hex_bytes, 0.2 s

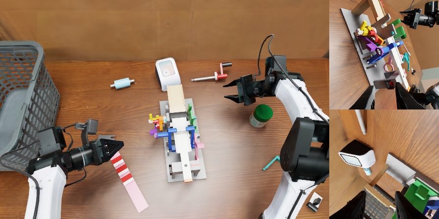R 229 727 475, -68 65 34, 17 59 -79, 35. L -152 670 242, 79 40 46, 55 -80 -24, 24. Camera 866, -1 88 48, 100 1 0

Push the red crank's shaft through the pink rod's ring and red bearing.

92D7448608138BD7E6A0E800800800800800800C10
